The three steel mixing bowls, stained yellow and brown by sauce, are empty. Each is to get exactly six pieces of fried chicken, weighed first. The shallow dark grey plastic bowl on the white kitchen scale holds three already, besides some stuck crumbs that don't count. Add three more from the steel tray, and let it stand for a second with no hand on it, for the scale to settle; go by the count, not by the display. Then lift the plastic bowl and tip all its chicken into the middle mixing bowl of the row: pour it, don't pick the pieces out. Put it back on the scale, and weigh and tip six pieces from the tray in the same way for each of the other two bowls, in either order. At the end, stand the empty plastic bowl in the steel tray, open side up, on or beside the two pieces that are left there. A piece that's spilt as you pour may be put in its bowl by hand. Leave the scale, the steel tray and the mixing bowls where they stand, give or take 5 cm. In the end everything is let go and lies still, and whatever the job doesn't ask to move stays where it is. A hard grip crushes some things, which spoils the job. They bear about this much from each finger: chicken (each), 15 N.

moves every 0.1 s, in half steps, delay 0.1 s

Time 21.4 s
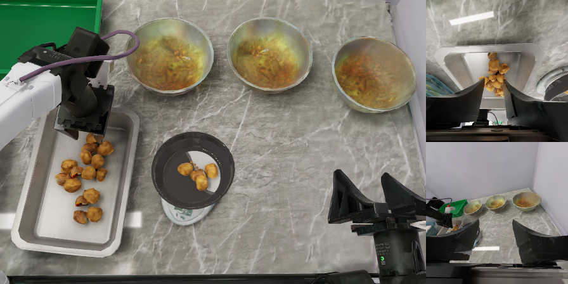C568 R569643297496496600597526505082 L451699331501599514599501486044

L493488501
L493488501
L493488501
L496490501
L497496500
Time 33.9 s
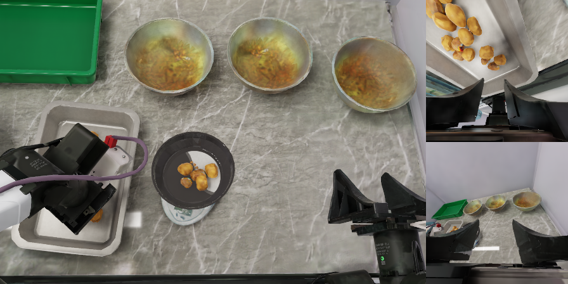C568 R569643297496496600597526505082 L450699290508599511577501436048

L500490500
L500492500
L499496498
hold
hold
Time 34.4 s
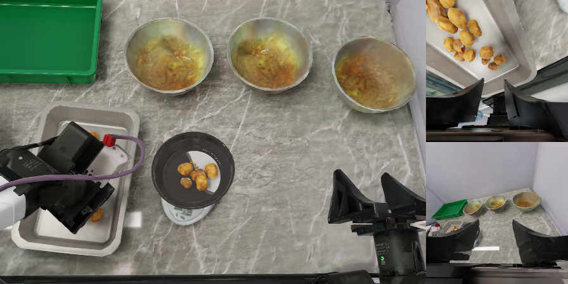C568 R569643297496496600597526505082 L450698291511599512576499435048

hold
L500514506501498502500
L500528513504496499500
L500542513
L501556510
L501556507
L504552507501498502500
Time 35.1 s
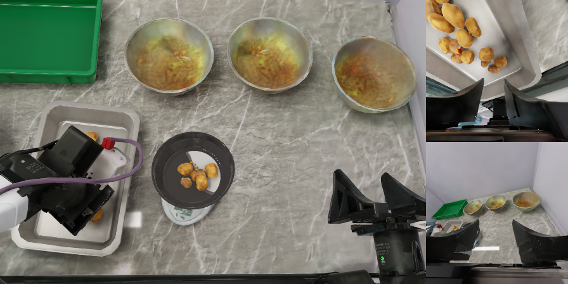C568 R569643297496496600597526505082 L449704290511599511576499435048

L502542509
L503534510
L501530507
L501526507
L500524506
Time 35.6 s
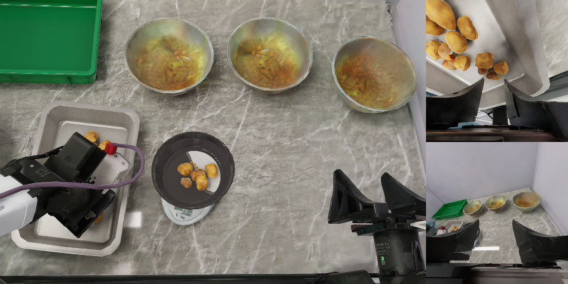C568 R569643297496496600597526505082 L449709290511599512576499435048

L498524504
L498522501500498503500
L497522500
L498518501500498503495
L498516501500498503495
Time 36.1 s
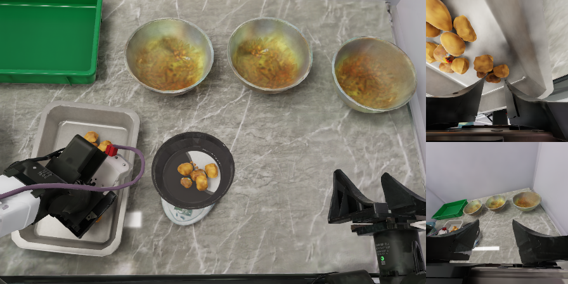C568 R569643297496496600597526505082 L449711290511599511576499435047

L498514501500498503495
L497514500498498501495
L497514500498498501495
L497514500498498501495
L499514498498500501495
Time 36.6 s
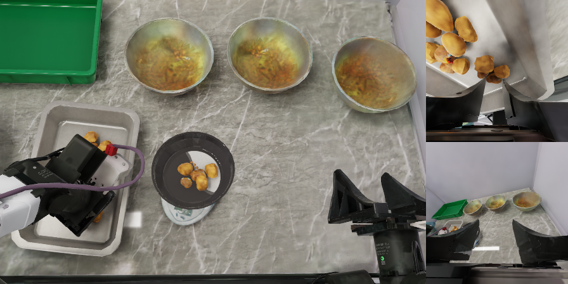C568 R569643297496496600597526505082 L449711291511599512576499436040

L499514498498500501495
L499514498498500501495
L499514498498500501495
L499514498498500501495
L497514497498500501495
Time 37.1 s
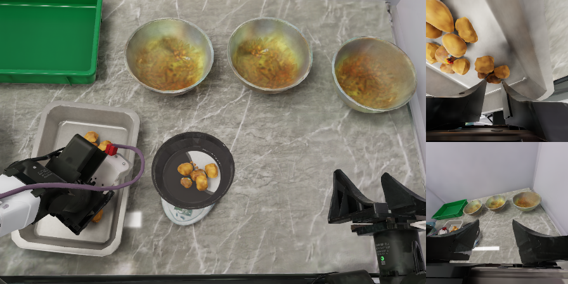C568 R569643297496496600597526505082 L449711291511599512576499435033

L497514497497500503495
L497514497497500503495
L497514497497500503495
L497514497498500504495
L497514497498500504495
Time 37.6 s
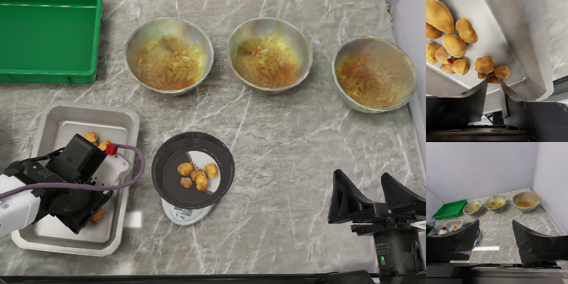C568 R569643297496496600597526505082 L449711291511599512576499435029

L497514497497500503508
L492500491495498504500
L489488483492500506500
L489466483492500506500
L489444483492500506500
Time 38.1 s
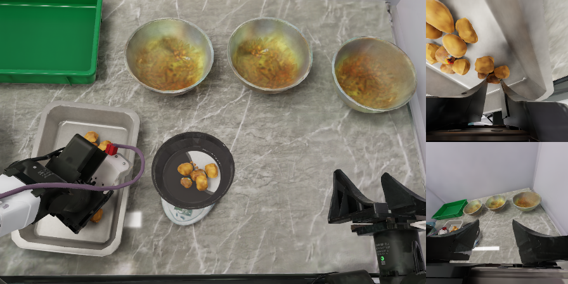C568 R569643297496496600597526505082 L449711291511599512576499435029

L499426498500500503500
L510412515507500496500
L510432515507500496500
L504456505
L499476498
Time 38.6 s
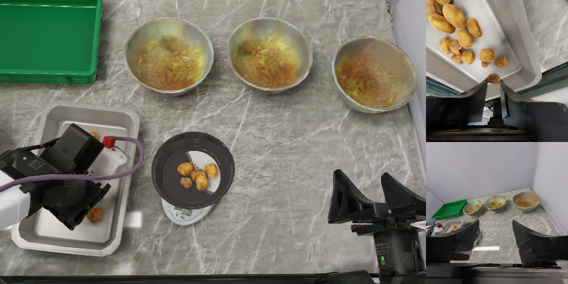C568 R569643297496496600597526505082 L449701291510599511576499435029

L499482498
L503482503
L504482505
L505482506
L505486506
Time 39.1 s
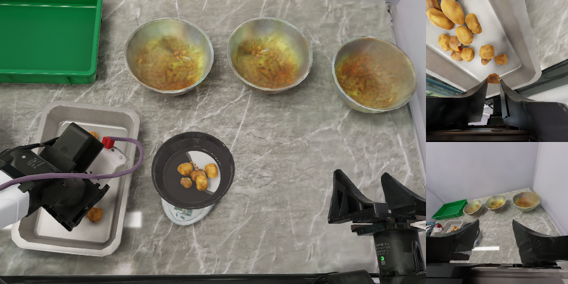C568 R569643297496496600597526505082 L449700290509599510576499436029

L503492503
hold
hold
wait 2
L511480504498496501500
L524460506497494503500
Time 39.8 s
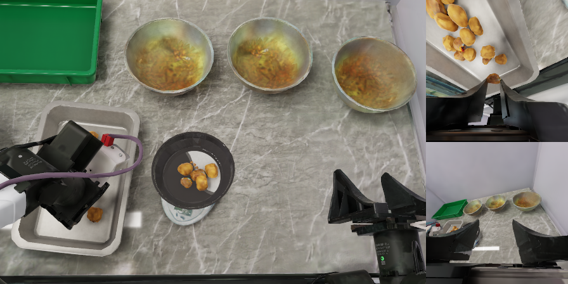C568 R569643297496496600597526505082 L449699291510599511576499436029

L567430530500496500500
L600416546500498497500
L630430563505500493500
L645446571507500489500
L650472575510500487500
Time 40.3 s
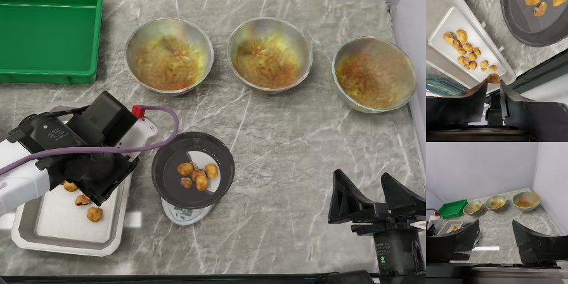C568 R569643297496496600597526505082 L470682302517597517574498433029

L655486578511502485500
L656504582514502483500
L663512587517504480500
L640542578516502481500
L618570568514502483500
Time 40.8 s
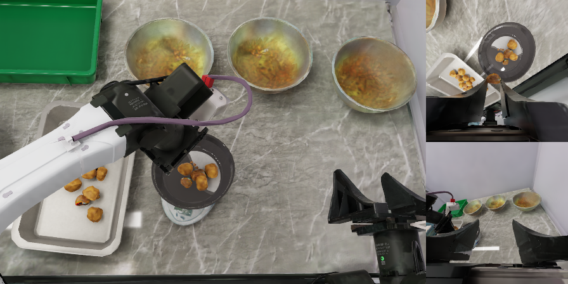C568 R569643297496496600597526505082 L497680315526594522571497430029

L573590546508500491500
L547592531505498493500
L526580518503498497500
L511572507500498500500
L507554505
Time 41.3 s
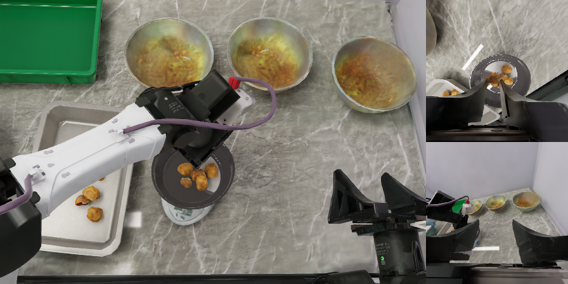C568 R569643297496496600597526505082 L507693320530592524570496428029

L505542503
L504534502
L501534502
L500534500
L500534500
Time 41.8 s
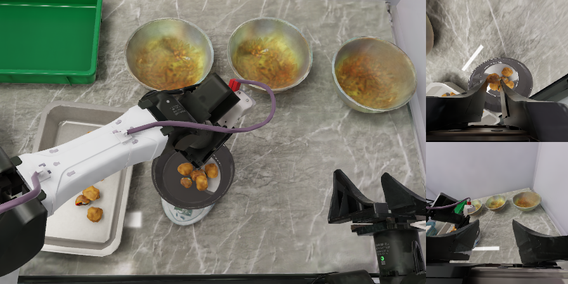C568 R569643297496496600597526505082 L508694321531592525570496428029

L500530500
L500520500
L501508502
hold
L503496500
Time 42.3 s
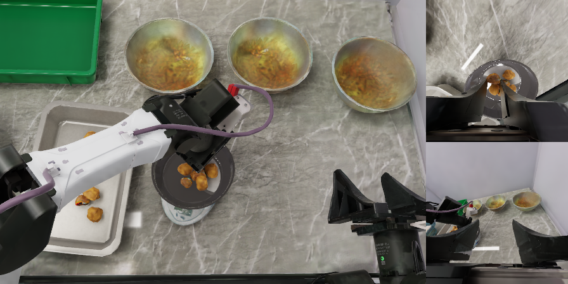C568 R569643297496496600597526505082 L508698321529593524570496429029

L500496500
hold
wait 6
L487476490495498504514
L476456481494496508513
L449416467491482508510
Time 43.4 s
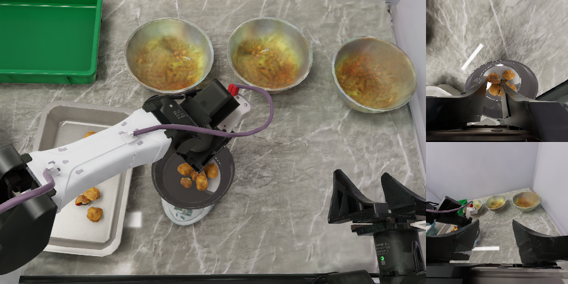C568 R569643297496496600597526505082 L507699320527594522571496429041

L428378462492470506500
R484504509494490492500 L397386446491448505505
R467510520484478485500 L373408437490432503505
R437520543467460473500 L350458428484422509500
R413524561455444465500 L332508422477420517500
